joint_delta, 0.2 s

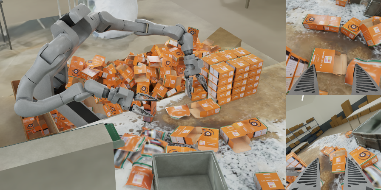R joints -86 -38 -8 -154 62 -12 -40, 470 -119 225, 93 22 -29, 4 -86 -51, 81. L joints 3 57 41 -92 -38 65 -38, 636 253 119, 40 -37 -84, -63 -77 4, 119. Camera 908 -1462 1270, -28 78 -56, 94 34 0

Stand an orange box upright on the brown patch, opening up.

R510523459524455530513501 L447479549541536496465500
